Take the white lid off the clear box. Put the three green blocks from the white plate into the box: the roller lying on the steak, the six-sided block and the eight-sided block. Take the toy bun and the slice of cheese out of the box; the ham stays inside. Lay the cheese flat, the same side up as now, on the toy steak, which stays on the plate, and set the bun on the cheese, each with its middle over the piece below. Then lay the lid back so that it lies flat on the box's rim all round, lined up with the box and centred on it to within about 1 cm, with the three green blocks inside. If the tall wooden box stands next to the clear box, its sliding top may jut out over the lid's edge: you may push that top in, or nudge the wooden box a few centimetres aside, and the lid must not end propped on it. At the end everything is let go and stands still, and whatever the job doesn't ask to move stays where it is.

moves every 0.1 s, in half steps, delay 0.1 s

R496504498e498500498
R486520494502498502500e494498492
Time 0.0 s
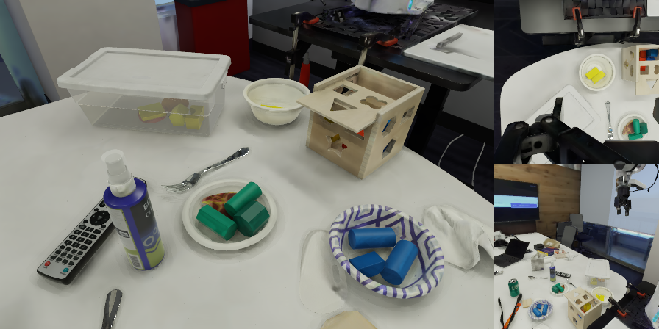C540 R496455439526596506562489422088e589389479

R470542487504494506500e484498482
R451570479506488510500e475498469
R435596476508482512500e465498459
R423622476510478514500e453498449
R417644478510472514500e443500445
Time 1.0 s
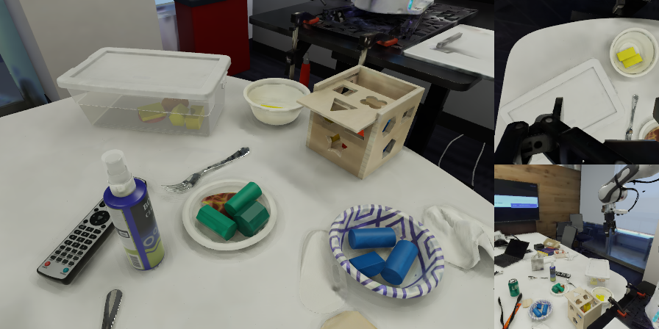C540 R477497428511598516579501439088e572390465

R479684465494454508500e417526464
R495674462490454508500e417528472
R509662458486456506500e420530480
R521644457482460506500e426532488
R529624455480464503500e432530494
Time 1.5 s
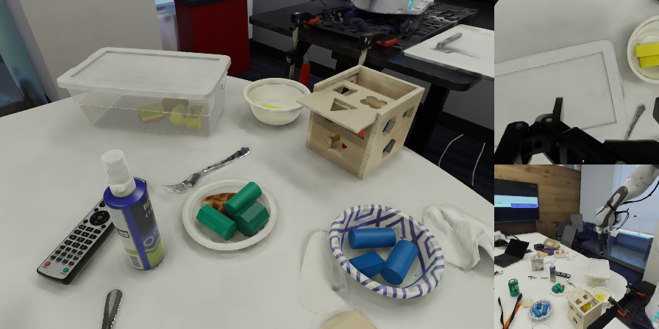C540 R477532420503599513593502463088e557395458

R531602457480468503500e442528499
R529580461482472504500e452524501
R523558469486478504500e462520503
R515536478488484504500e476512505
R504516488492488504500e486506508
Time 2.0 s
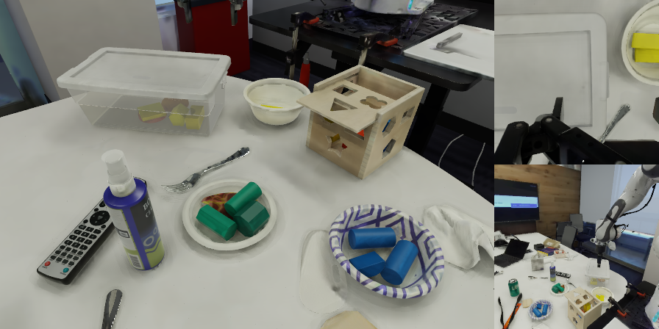C540 R484550412502600503598499478088e547400457

R496504496496492504500
R492498500496494504500
R492496500498496504500
R492496500498496504500
R492496500498496504500
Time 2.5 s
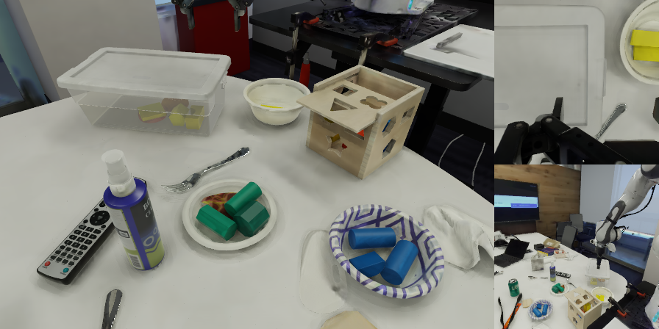C540 R485552411502600501598498481088e546401457

R494498502
hold
hold
hold
hold
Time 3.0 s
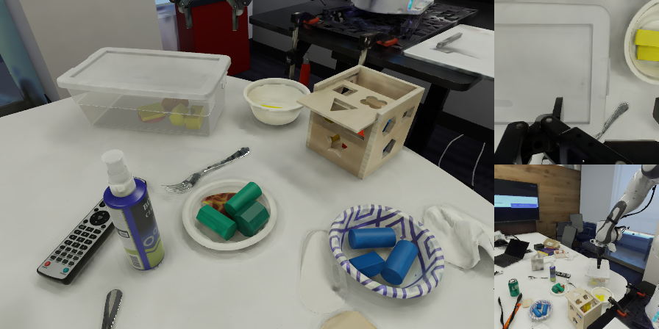C540 R484552412500600500598500482088e545401458

hold
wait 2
R502524498500500500460
R502548496500500500460
R502570496500502500460
R500580496500504500465
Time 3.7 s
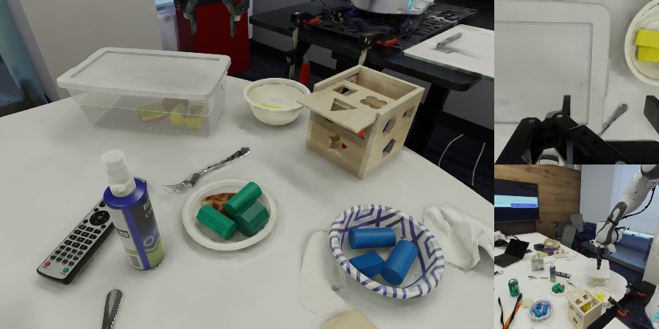C540 R484554411500600500599500484069e544402457

R498566496500506498474
R494556492502506498484
R488546492502504500494
R486536492
R488534494
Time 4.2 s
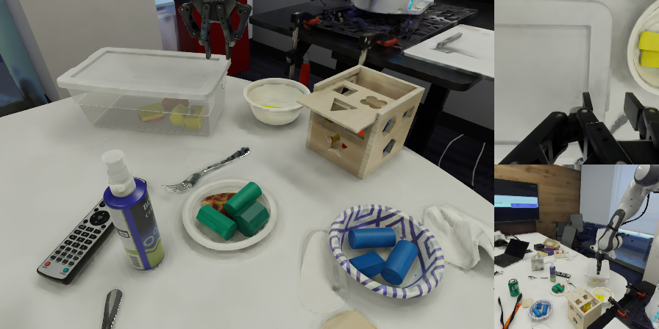C540 R486564412501600499599499484038e537407456

R488532494504504502500
R488528496504506502500
R488526494504506502500
R488526496
R488526496
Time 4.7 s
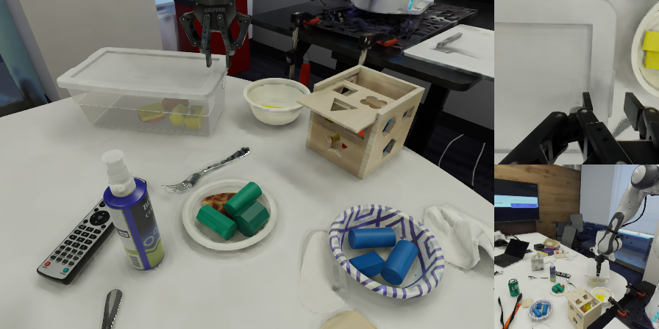C540 R486568411501600499599499484038e534410454

R488524498
R488522498
R488520496
R488516496
R488512496
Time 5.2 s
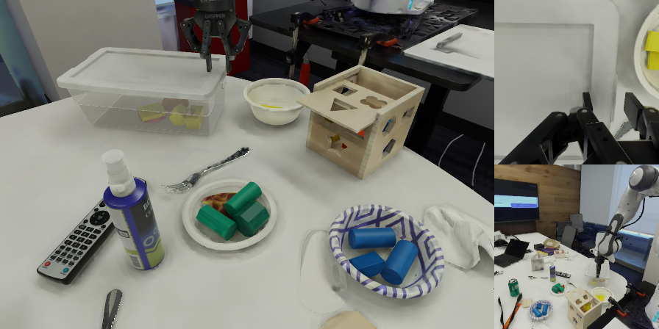C540 R486571411501600499599499484038e533411452

R488510498
R488508498
R490508498
R494506498
R498504500
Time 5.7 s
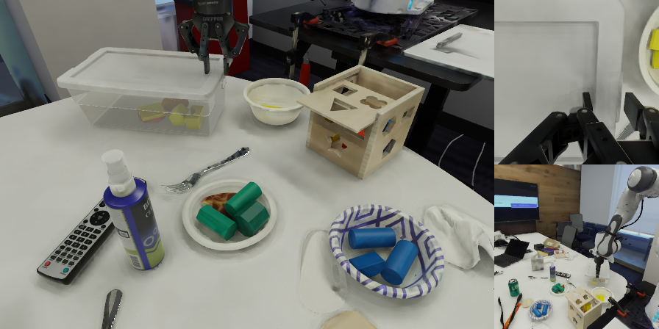C540 R484572411500600500598500482038e532412451

hold
hold
hold
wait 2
R502496500500500498462
R502496500500500498463
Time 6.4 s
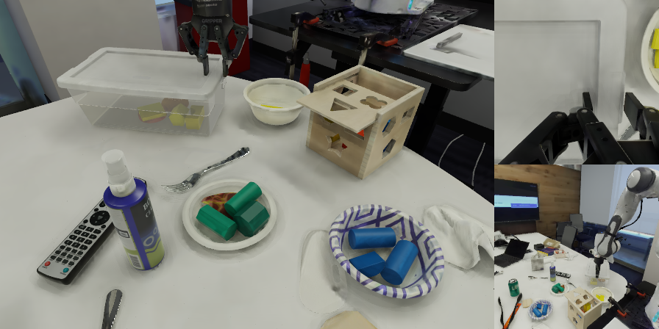C540 R484572411500600500598500482036e532413450

R502496502500500498466
R502496502500500498475
R502496502500500498476
R504496502500500498477
R502496502500500498477
R502498504
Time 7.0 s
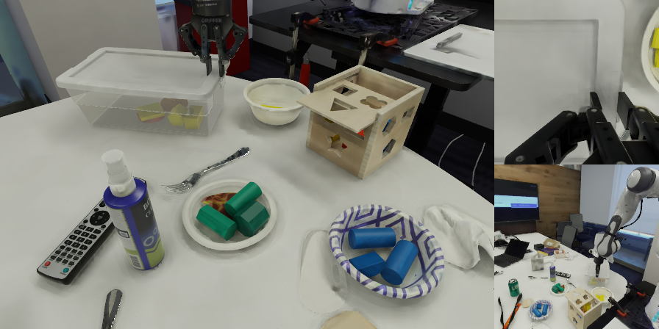C540 R484572411500600500598500482023e532413451

R502498504
R502498504
R502498502
R502498502
hold
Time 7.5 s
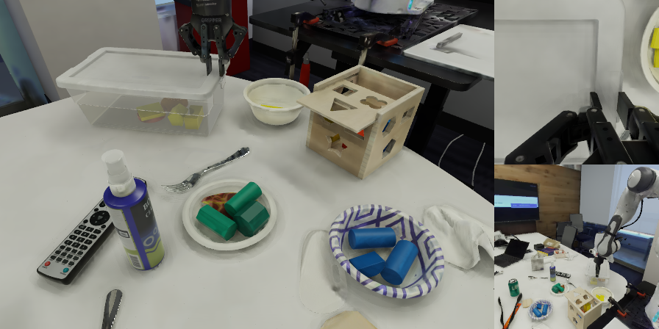C540 R484572411500600500598500482023e531413451

hold
hold
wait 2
R502496500
R500492500
R500490500498500498490
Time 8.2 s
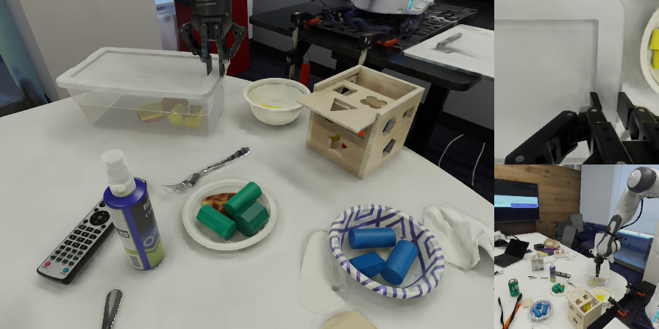C540 R484572411501600500598499482023e532413451

R498488498
R498486498498500498490
R496486496498500498490
R496486496
R496486496498498498490
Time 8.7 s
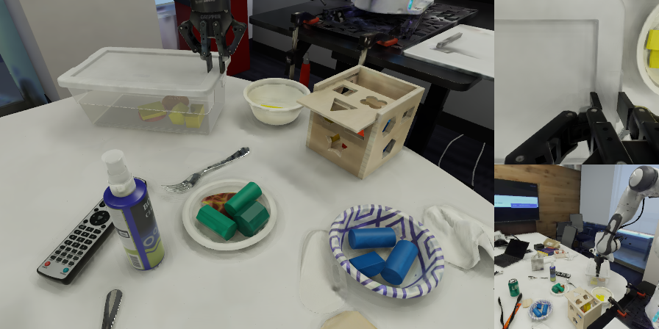C540 R484571411503600500598497481023e532412453

R494486496
R494486494498498498490
R492486494
R492486494498498498490
R492488494
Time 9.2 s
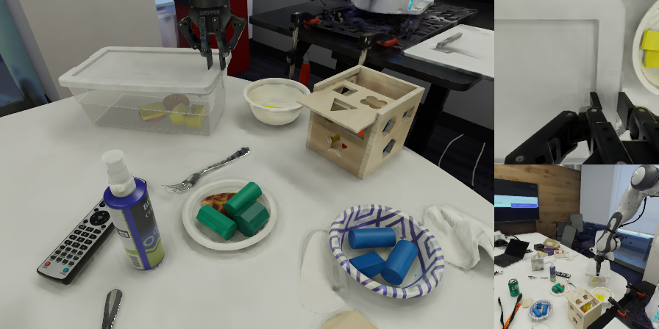C540 R485569411505600500598495482023e532411455

R492488494
R492488494
R492488494
R492486494
R492486494
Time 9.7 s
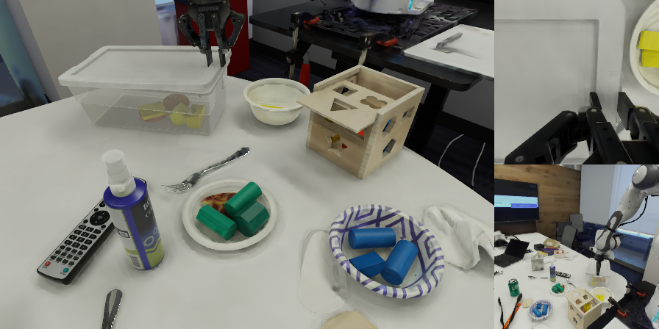C540 R485567411506600500598494482024e533410456

R492484494
R492484494
R492478494
R494474494
R494462494
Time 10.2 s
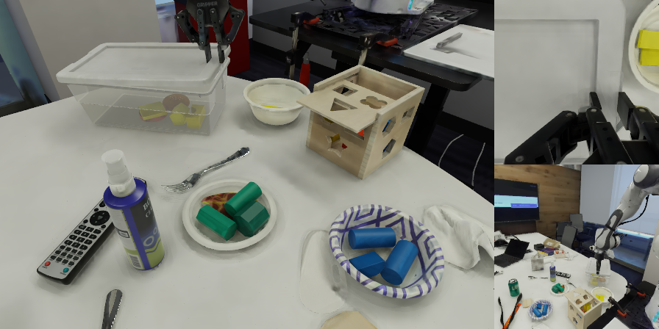C540 R484565411507600500598493482024e534409456

R496454496
R496462496
R496474498
R498486498
R498494496
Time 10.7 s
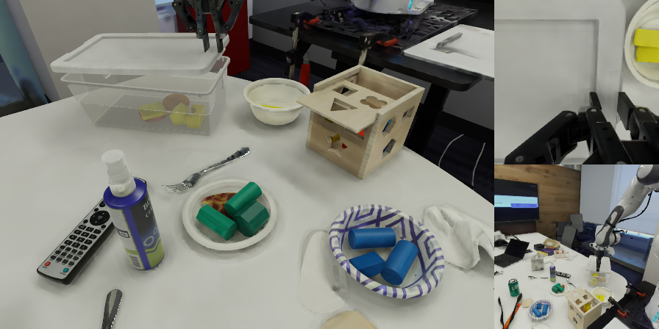C540 R484560411507600500598494482024e538406458

R498496496
R496496494
R496496496
R496498496
R496500498
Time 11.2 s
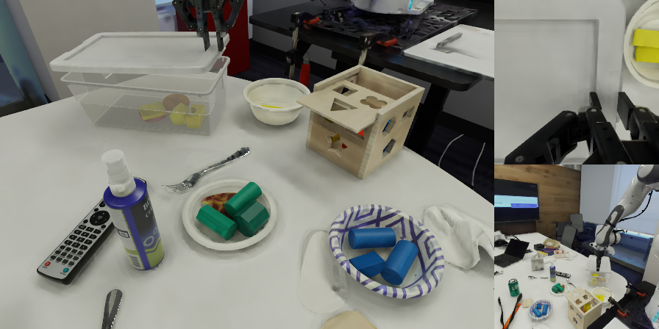C540 R484559411506600500598494482024e538405458

R496500498
hold
hold
hold
hold
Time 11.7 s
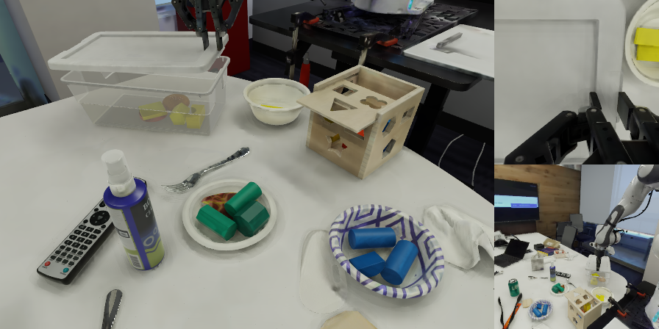C540 R484559411505600499598494482024e539405458

hold
R510488494500502500490
R520474487500504500490
R545464475502508500490
R565458466502512500490
R579458462504514500490
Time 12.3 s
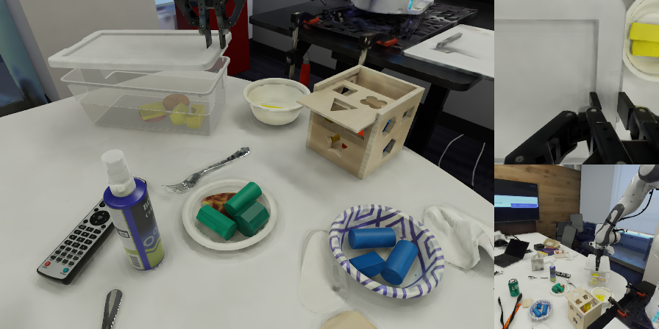C540 R486556408505600498598494482024e541403457

R587462458504514502490
R589468456504516502490
R589470454504516502490
R563478468502514502490
R563480468502514502490
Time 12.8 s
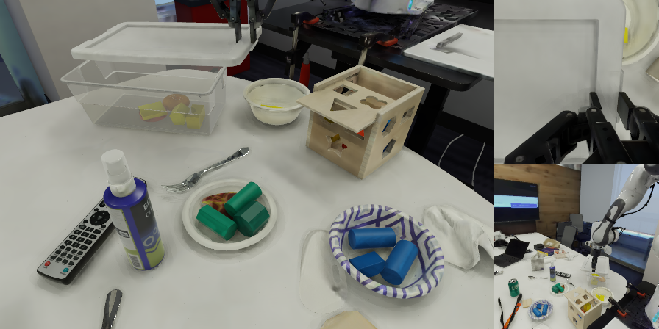C540 R502551400505600498597495476024e550398455

R565482464502516502490
R577484456502516502490
R559486463502512502490
R563486462502512502490
R565484460502514502490
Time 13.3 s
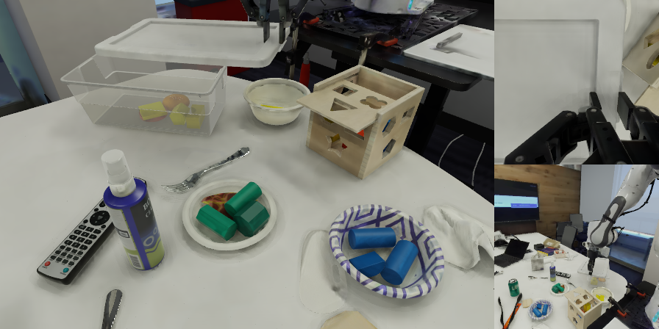C540 R514549394505600499595495470024e557396453

R577484452502516502490
R561486462502514502490
R563488460502514504490
R567488460500516504490
R577490452500516502490
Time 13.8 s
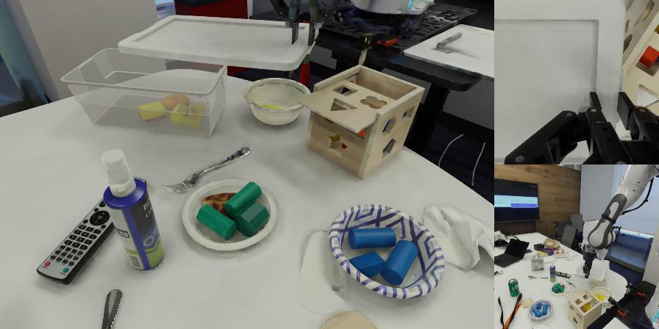C540 R526547387504600499593496464024e562394451

R561490464500512502490
R563490460502514502490
R565490458502516502490
R577492450502516502490
R561492462502512502490
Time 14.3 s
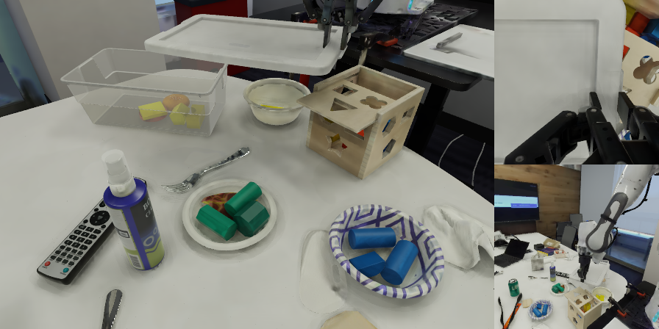C540 R536547381504600499591496459024e566394449

R563494460502512502490
R565494458502514502490
R575496452502514502490
R559496459502510504490
R561498454502510504490
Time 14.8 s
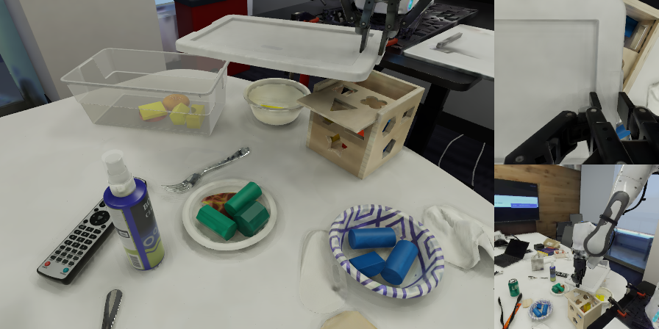C540 R551546373503600499588497452024e569394446

R563502450504512502490
R575504442504514502490
R559506453504512500490
R565512452504512500490
R567518452506512498490
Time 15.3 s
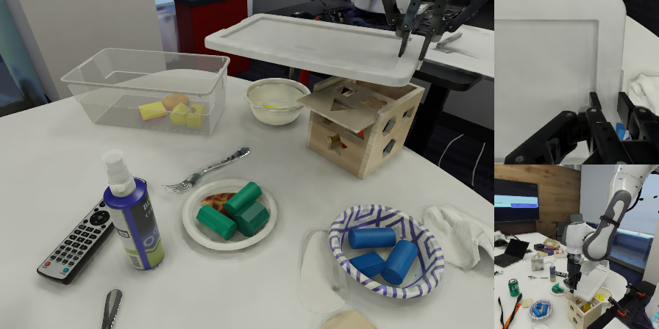C540 R563545366501600498585498448024e572394443

R577522444506514498490
R559520455506512498490
R559528455508512500490
R557536455508512500490
R557538455508512502490
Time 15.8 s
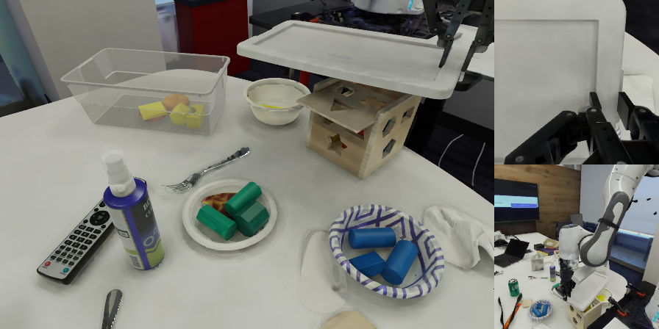C540 R574546360502600497582497443024e572396439

R547550461510510500490
R533560469508510502490
R513552478508508502490
R502554484508506502490
R498552486506504502490
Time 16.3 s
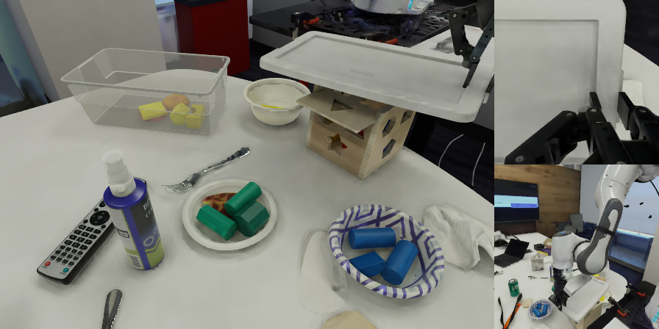C540 R583553355502600499580498440024e570400430

R498550486
R500546486
R502544486
R502540486
R500538486
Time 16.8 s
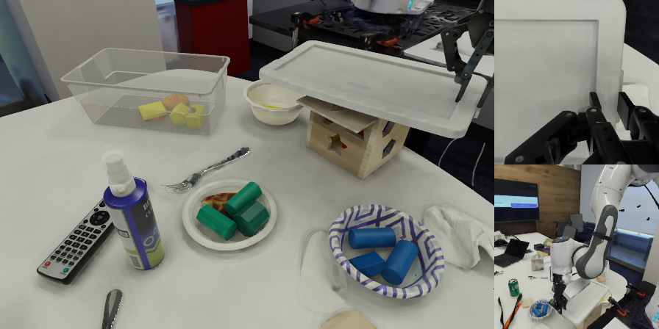C540 R583558355502600501579498439024e568404426

R500534486
R500534486
R500534488
R500530488
R498526488
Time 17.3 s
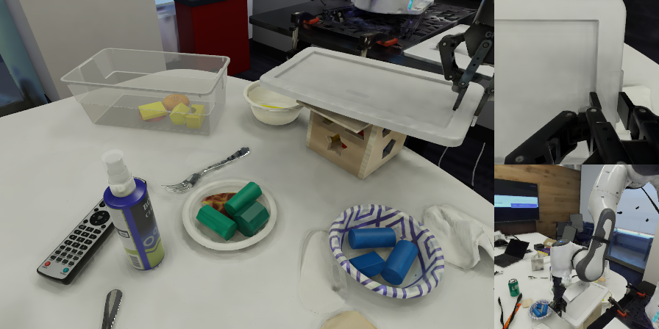C540 R583561355503600501579498439024e568406423

R498522488
R498518490
R498518490
R498518490
R500516492
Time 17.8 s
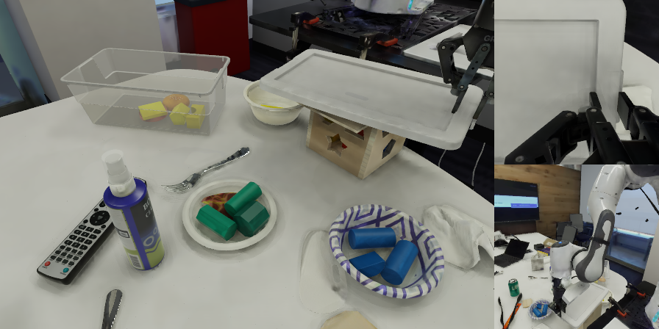C540 R583563354502600501579499439024e568407422

R500512494
R500508498
R498502500
hold
hold
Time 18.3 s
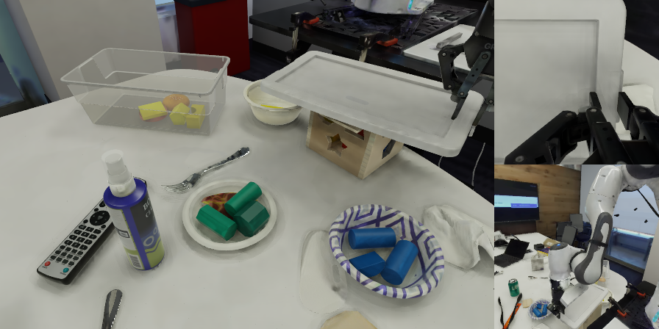C540 R583564353501600501579499438024e568408420

hold
R500500502500500500517
R500498502500500500517
R500496502500500500517
R500496502500500500509
R498488502
